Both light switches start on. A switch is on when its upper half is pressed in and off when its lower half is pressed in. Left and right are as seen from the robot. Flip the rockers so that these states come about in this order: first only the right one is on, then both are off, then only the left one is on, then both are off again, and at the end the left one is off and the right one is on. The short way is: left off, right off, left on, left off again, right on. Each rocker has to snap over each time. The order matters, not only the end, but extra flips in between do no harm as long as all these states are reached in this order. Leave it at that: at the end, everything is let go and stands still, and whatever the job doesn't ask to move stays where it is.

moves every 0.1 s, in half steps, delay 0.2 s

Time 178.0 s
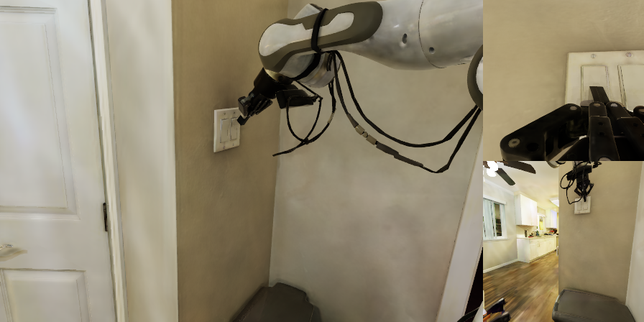C516 R499533472452576543434501425000e586497339

R480502504
R486502501493500497500
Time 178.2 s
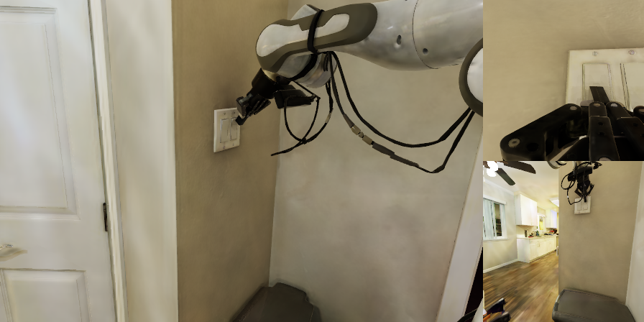C516 R498533472452576543434501425000e585497340

R487502499493500497500
R491504496
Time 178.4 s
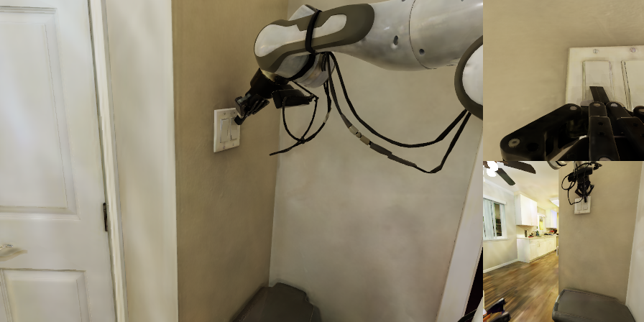C516 R497532473452576543434501425000e584497340

R491504496
R489504496
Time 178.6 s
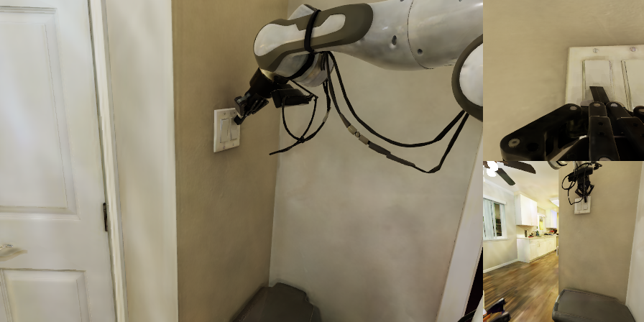C516 R497532473452577543434501425000e584497341

R489504496
R491504498
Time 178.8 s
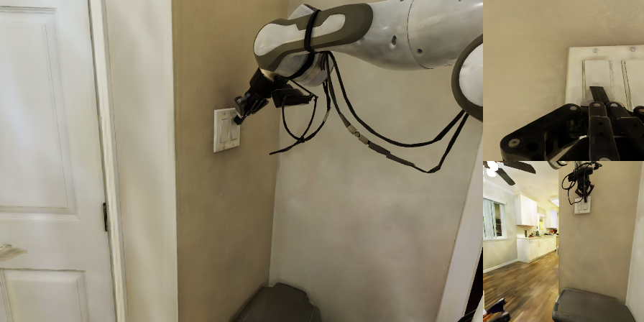C516 R497532473452577543434501425000e584497341

R491504498
R491504498
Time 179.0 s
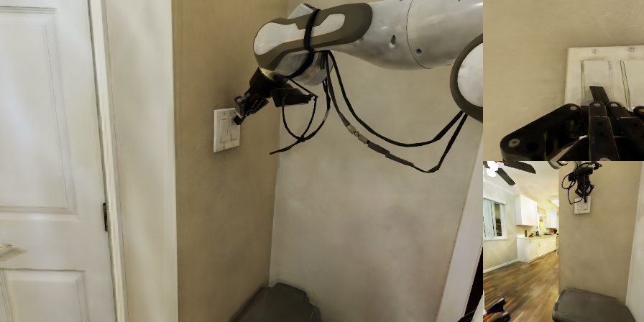C516 R497532473452577542435501424000e584497341

R491504498
R515484485
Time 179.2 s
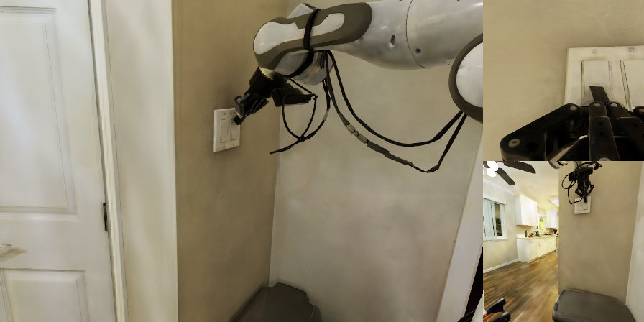C516 R497532473452577542435501424000e584497341

R541464471
R560432457498502500540
R580406442498502500540
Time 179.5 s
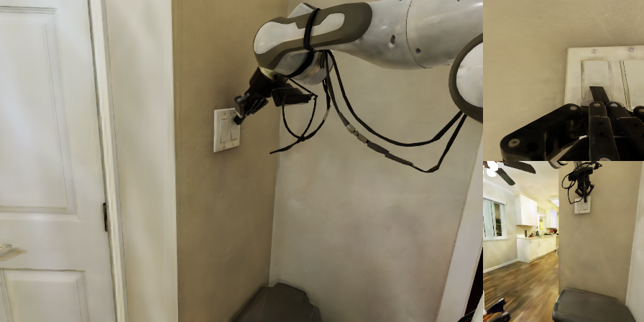C516 R497532473452577542435501424000e584497341

R583398438498502498540
R579402438498502498540
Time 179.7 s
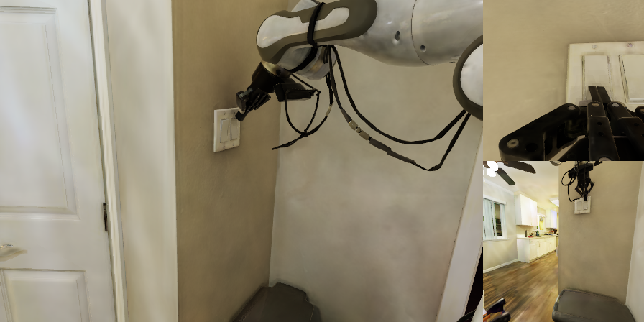C516 R502523470452577542435500424017e587497338

R563430452497502496540
R552456466497504496540
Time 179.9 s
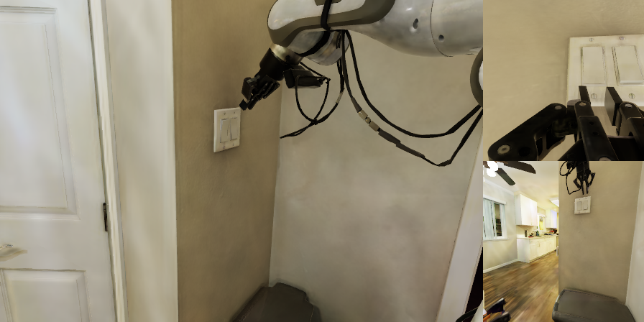C516 R505517467451576541435499424031e588496336

R539482482499504494540
R532500489499504494537
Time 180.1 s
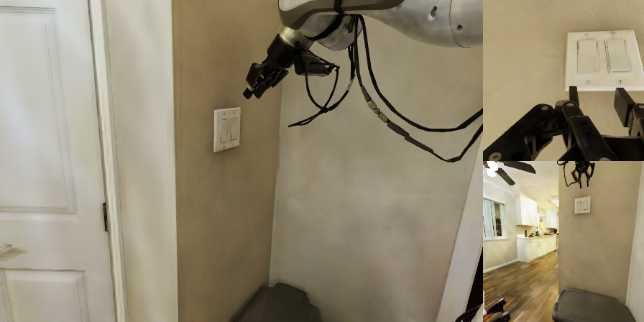C516 R507511464450576541436499424050e590496334

R529506492499504494528
R529508492497504495518
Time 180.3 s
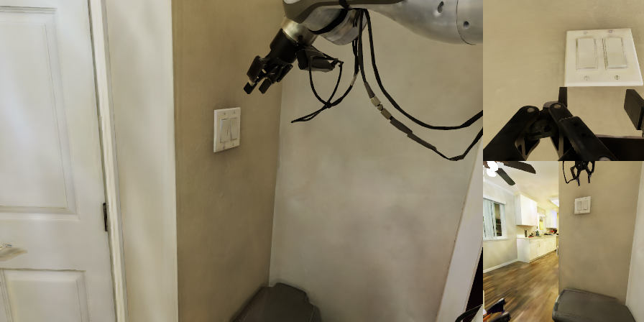C516 R508510464450576541436499424069e590496333

R529508492497504495509
R529506492499504494500
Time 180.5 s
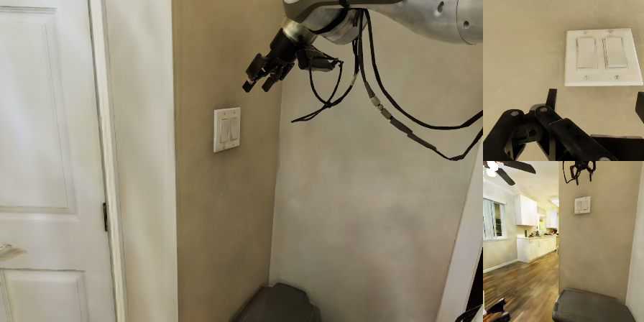C516 R508510463450576541436499424087e590496333

R525504493
R516502490
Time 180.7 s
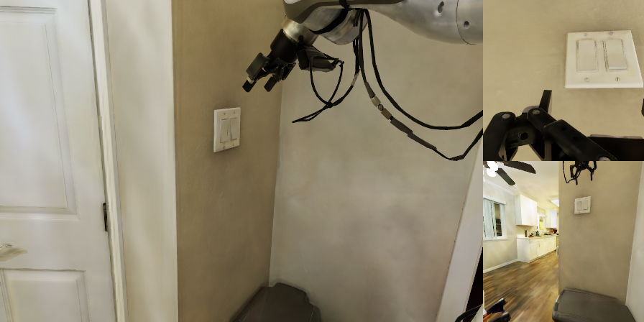C516 R510511464452577541435500424087e591496333

R510502490
R504504491
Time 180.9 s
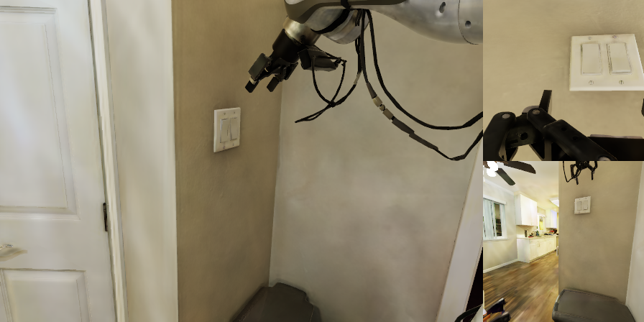C516 R511511463453578542434500425087e591496333

R503506493
R499506496
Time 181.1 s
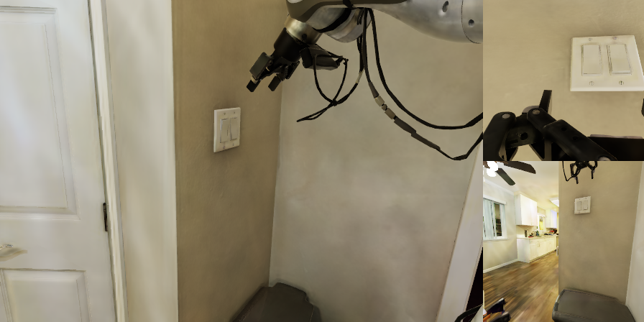C516 R511510463453578542434500425087e591496332

hold
hold
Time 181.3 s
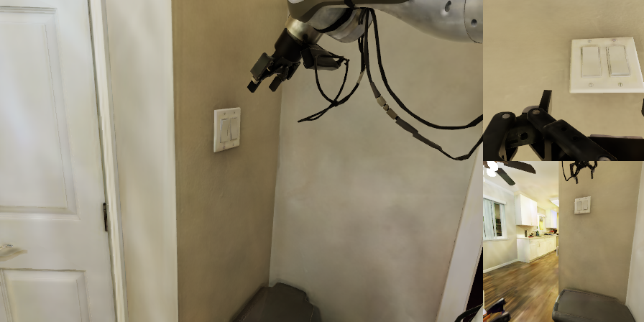C516 R512511462453578541434500425087e592496332

R496498503
R496498503
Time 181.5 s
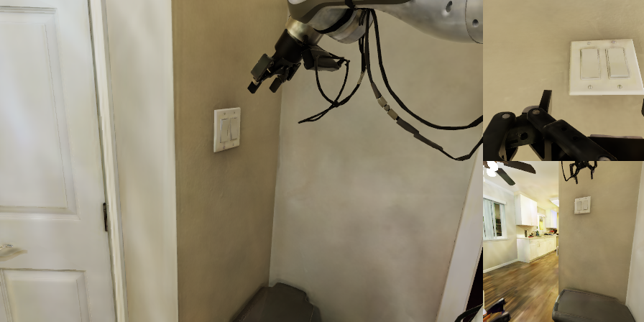C516 R512512462453578541434500425087e592496331

R496496503
R496496503
R496496503
R496498503
R496498503
R496498503
R496498503
hold
